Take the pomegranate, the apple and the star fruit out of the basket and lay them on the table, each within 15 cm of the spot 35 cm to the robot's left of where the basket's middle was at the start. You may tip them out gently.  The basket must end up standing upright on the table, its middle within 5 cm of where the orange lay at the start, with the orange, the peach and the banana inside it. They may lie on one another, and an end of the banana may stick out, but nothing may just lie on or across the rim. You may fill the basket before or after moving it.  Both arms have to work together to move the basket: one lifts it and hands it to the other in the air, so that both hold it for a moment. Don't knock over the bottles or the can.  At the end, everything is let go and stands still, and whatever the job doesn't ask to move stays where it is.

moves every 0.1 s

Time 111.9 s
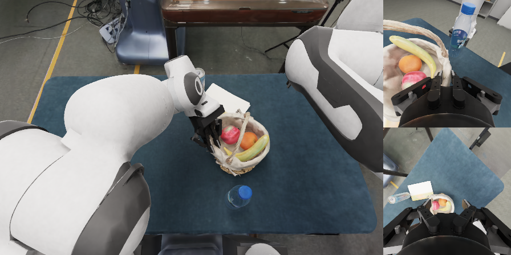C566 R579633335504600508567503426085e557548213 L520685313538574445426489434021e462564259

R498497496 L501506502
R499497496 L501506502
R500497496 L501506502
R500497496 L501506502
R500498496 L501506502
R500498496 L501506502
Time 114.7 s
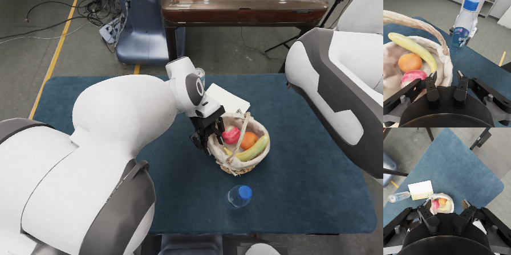C566 R578632334504600509568504427085e556548212 L520687314538574445426489434055e463566261

L498497499
L499497498
L499497498
L499497498
L499497498
L494488504
L490479510
L482466517
L476456521
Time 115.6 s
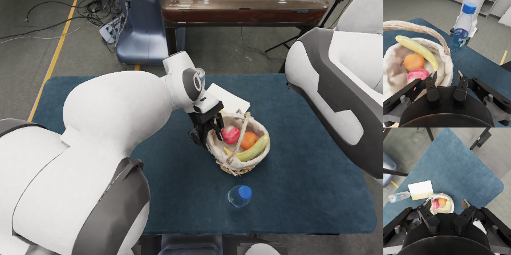C566 R578632334504600509568504427085e556548212 L519682318539574446425491434055e461564260

L461454516498497504530
L450456510497494508530
L445466497497492510529
L446474487497491511517
L449482479496490511506
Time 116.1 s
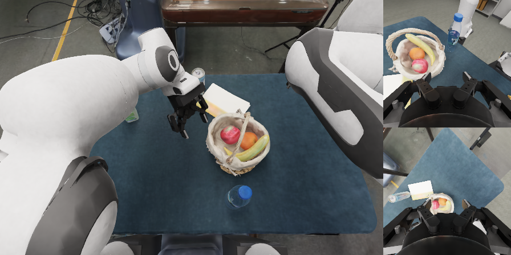C566 R578632334504600509568504427085e556548212 L502669324537577449431486429085e453559256

L461488476496492509500
L461490475496492509500
L458491476497492509500
L453491477498491510500
L460491480498492508500
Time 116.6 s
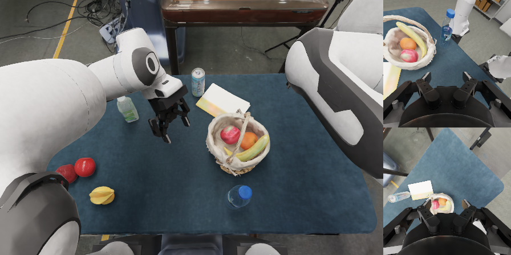C566 R578632334504600509568504427085e556548212 L487665318534579449439478424085e445554249

L460493479499491508500
L458495477499491509500
L455498476499490510500
L462498478499491508500
L462501477499491508500
